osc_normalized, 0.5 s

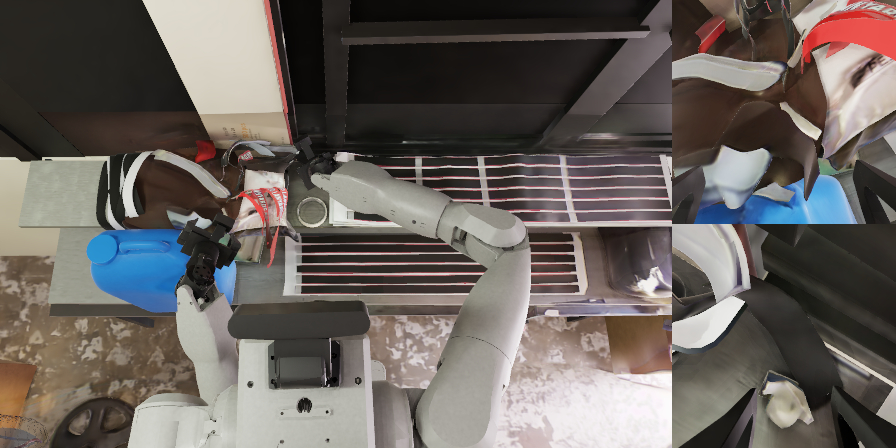R 669 12 313, 45 19 -87, 48 -87 6, 47. L 443 251 461, 78 1 -62, -33 -84 -43, 89. Camera 62 -40 1580, 33 -1 -94, -2 -100 0

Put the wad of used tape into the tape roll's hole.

[-0.008, 0.001, -0.056, 0.000, 0.000, 0.000, -0.06, 0.000, 0.000, 0.000, 0.000, 0.000, 0.000, -0.98]
